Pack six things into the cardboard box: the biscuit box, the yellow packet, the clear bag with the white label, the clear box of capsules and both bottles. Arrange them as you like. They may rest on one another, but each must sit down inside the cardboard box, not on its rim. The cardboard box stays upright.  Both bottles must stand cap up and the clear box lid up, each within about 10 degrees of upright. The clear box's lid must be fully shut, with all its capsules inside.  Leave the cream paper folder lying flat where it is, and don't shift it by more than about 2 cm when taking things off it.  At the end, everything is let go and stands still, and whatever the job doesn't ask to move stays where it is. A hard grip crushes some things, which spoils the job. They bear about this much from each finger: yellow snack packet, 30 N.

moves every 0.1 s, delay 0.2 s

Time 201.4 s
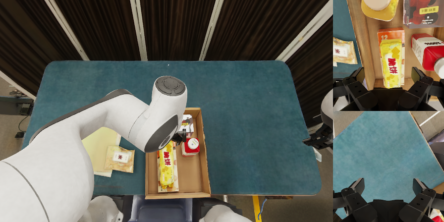C569 R616639287500600499441499419085e549550191 L495672282495597478600505499082e436548215

L458512488491503494468
L458513488490503494483
L459513489491503494493
L460515490491503494500
L460517491491503495500
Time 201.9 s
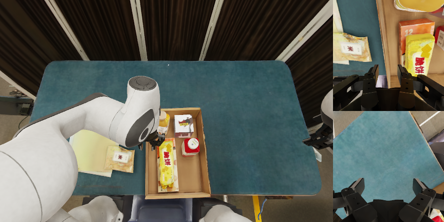C569 R616639287500600499441499419085e549550191 L478679279495594467600503495035e434548216

L460519492491503495500
L459522494490503496500
L459525495490504497500
L459527496489504497500
L462528496490504497500
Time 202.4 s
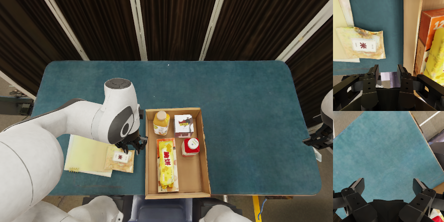C569 R616639287500600499441499419085e549550191 L463685276498591458600499493035e434548220

L467527497491503497500
L472524499492503497500
L478521502494503497500
L484516505496503497500
L488515507497503497500
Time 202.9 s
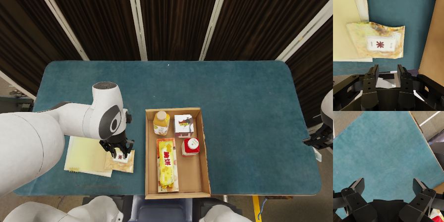C569 R616639287500600499441499419085e549550191 L450694273498585447600498492035e436549229

L491514507498502497500
L492513507498502497500
L492513507498502497500
L493512507498502497500
L493512507498502497500
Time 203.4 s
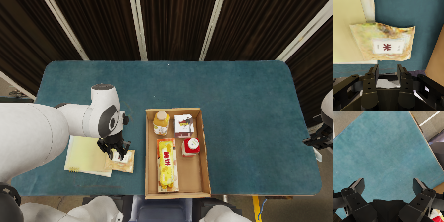C569 R616639287500600499441499419085e549550191 L447698272497583445600497491035e437550236

L493512507498502497500
L494510507499502497500
L496508507500501497500
L497505507500501497500
L498504507500501497500
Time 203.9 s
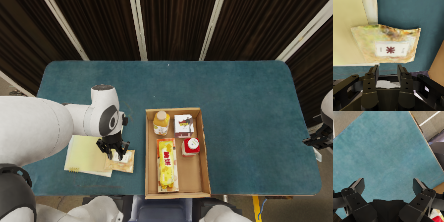C569 R616639287500600499441499419085e549550191 L446700272497582443599497490035e438551239

L498503507500501497500
L498503507500501497500
L498503506500501497500
L499503504
L501502502
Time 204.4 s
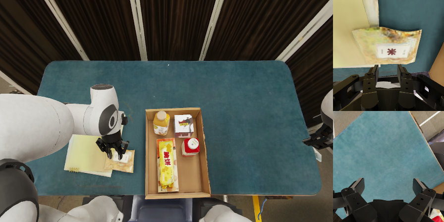C569 R616639287500600499441499419085e549550191 L445701274498582443599495489035e438551241

L503501500
L503500499
L504499499
L504499499
L503499499
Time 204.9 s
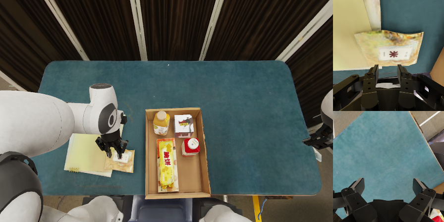C569 R616639287500600499441499419085e549550191 L444702274498582443599494488035e438552242

L502499499
L502499499
L502499499
hold
hold
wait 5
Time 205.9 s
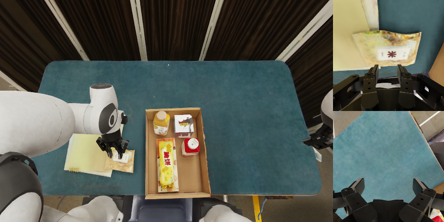C569 R616639287500600499441499419085e549550191 L445702274499582442599494489035e439552242

L500508500
L500517501
L499522500
L498526498
L498527497
L498527497
L498521498
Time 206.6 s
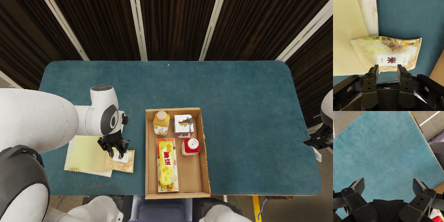C569 R616639287500600499441499419085e549550191 L446706275500583444599493489035e440553245

L498515499
L498512499
L498512499
L498512499
L498512499
L492512505498500500500
L486512512498498500500
L484512520498497500500
L481512528498496500500
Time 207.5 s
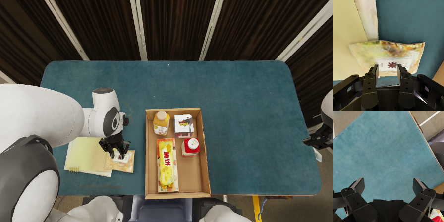C569 R616639287500600499441499419085e549550191 L446709275500583444599494490035e441555249

L484512535498496500500
L488512536498496501500
L496511535498496501500
L503511533498496501500
L508512532498496501500
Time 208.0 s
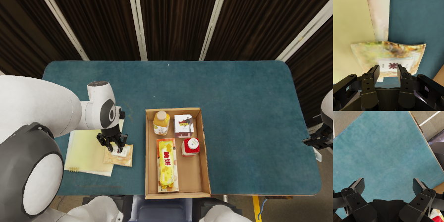C569 R616639287500600499441499419085e549550191 L443709284503583444600493495035e440557253

L512512530498495501500
L516513528498495501500
L520513525497495502500
L523513523497496502500
L524513520497496502500
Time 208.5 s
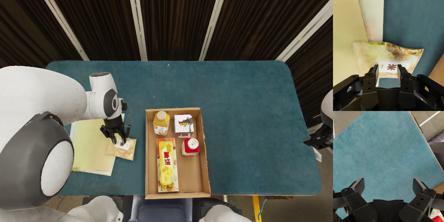C569 R616639287500600499441499419085e549550191 L448709293507583445600492500035e442559257

L525513517497497502500
L525514515497497502500
L525514512497498502500
L525514511497498502500
L518513508498499502500
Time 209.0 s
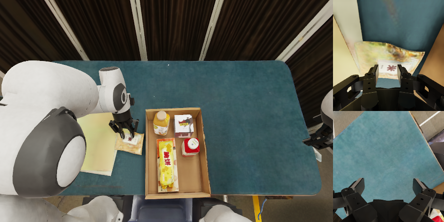C569 R616639287500600499441499419085e549550191 L457709298508583445600492503035e445562260

L511513506498499502500
L506513504498498502500
L505512504498498502500
L503499504498498501500
L501487505498499501500
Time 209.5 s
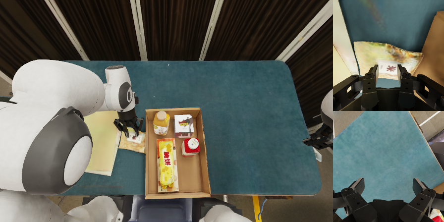C569 R616639287500600499441499419085e549550191 L460710300508583445600492503035e446562261

L496479505500498500500
L490473505503497499500
L486475504510495496506
L482478500515494492506
L480484496520494489509
L477489492522494488500
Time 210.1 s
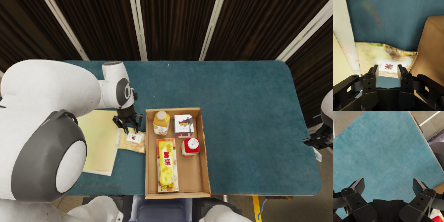C569 R616639287500600499441499419085e549550191 L459705304512586451599489505040e444559257

L476491490523494488507
L477492490523494488500
L479493491523494488508
L480494492523495489500
L483495493520496491506
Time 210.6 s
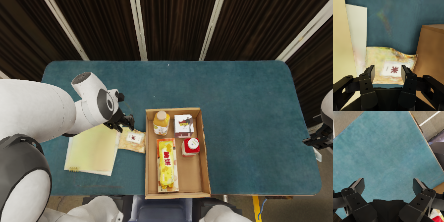C569 R616639287500600499441499419085e549550191 L453704304531593480595470508048e438553246

L485496494517497492500
L490499496511498495500
L493502497507499497500
L495503499503500499500
L496505500
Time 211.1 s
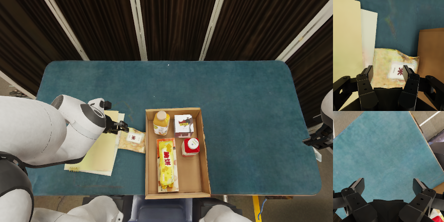C569 R616639287500600499441499419085e549550191 L449705303540592501592460505054e436551241

L496508500
L495511499
L495511499
L495510499
L496508500
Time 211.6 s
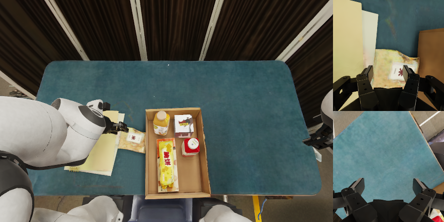C569 R616639287500600499441499419085e549550191 L448705303541591503591459504054e436552241

L496507501
L497506501
L497506501
L497506501
L498505502
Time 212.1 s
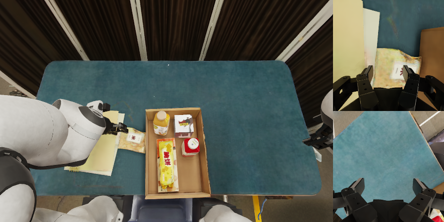C569 R616639287500600499441499419085e549550191 L448706302540592502591460504054e436552242

L499503503
L500501504
L501500503
hold
hold
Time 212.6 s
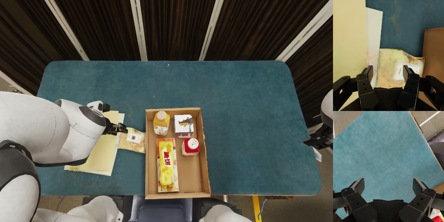C569 R616639287500600499441499419085e549550191 L447708303540592502592460504054e436553244

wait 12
L501501498
L502504497
L503506496
L503508496
L502510495
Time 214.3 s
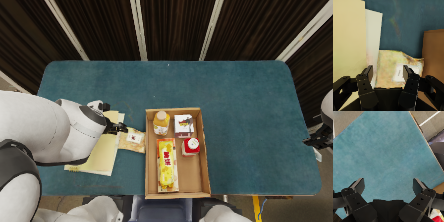C569 R616639287500600499441499419085e549550191 L448708303541591503591459505054e436553245

L501511496
L499512497
L499512498
L498511500
L499511501
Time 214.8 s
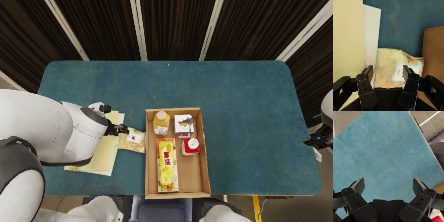C569 R616639287500600499441499419085e549550191 L449710302541591503591459505054e437553246

L499511503
L499511504
L499511504
L500500500500500500500
L500500500
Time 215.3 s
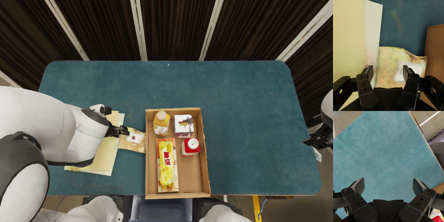C569 R616639287500600499441499419085e549550191 L449712301541591503591459505054e437554248

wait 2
L504502501
L508503502
L512505503
L515507504
L516508505500502501500
L517510505
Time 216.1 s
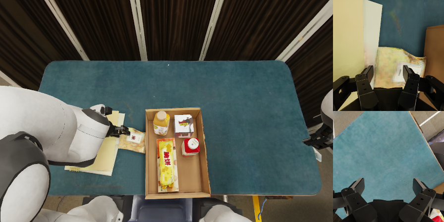C569 R616639287500600499441499419085e549550191 L450712301542591503591458506054e438554248

L515510504
L513510504
L513509503
L512508503
L512507503
